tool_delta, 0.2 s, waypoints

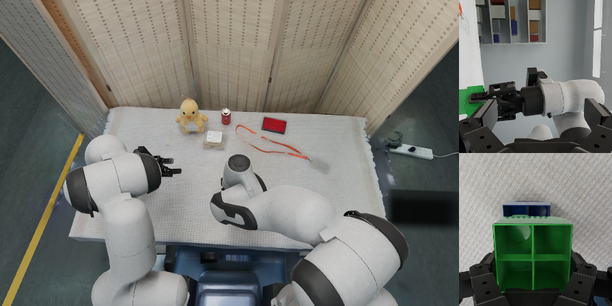R 11 1022 363, -7 100 0, 52 4 -85, 60. L -207 910 457, 98 -18 -2, -18 -98 0, 85. Camera 1147, 1 87 49, 100 -1 0

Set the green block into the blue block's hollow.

R505493512496504501460 L499500501500501500501
